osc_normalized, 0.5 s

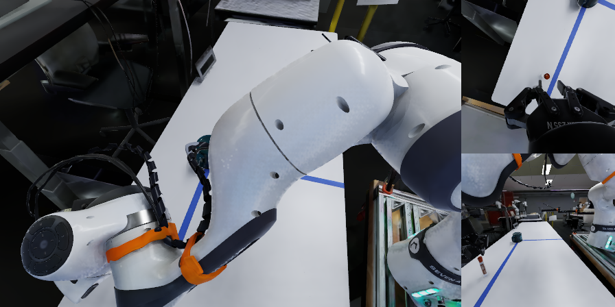R 670 233 150, 13 -27 -95, -88 -47 1, 46. Camera 381 341 774, 23 -59 -77, -93 -36 0

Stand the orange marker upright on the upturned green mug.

[0.051, -0.076, -0.325, 0.000, 0.000, 0.000, -0.03]
